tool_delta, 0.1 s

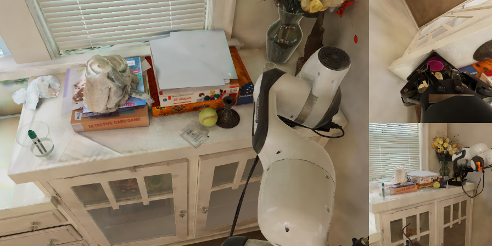R 339 698 608, 6 93 37, -97 -3 24, 57. Camera 757, 0 78 63, 100 0 0

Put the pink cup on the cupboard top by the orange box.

R498503490500501509496
